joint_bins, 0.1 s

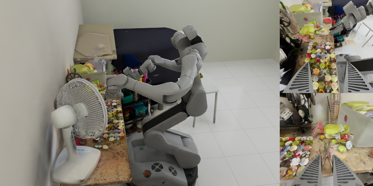R joints -96 -20 1 -147 48 -62 -42, 336 -231 64, 79 -4 -61, -5 -100 0, 34. L joints -5 65 75 -105 -41 32 -64, 363 81 193, 0 -64 -77, -100 -1 0, 109. Base. Camera 364 1553 1238, -10 -82 -56, -99 12 0

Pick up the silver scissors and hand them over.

129 128 123 136 123 135 130 72 128 128 128 128 128 128 128 233 128 128 128
